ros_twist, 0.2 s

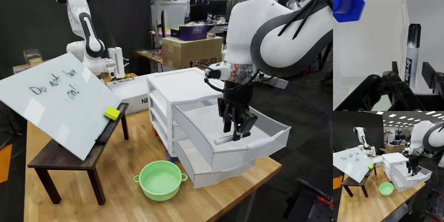R 399 59 252, -2 1 -100, -91 41 2, 42. Camera 204 510 594, 63 -60 -49, -70 -71 -4

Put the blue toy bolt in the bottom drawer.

twist: {linear: {x: 0.007, y: -0.012, z: 0.100}, angular: {x: -0.01, y: 0.01, z: 0.01}}
gripper: {position: 0.048}
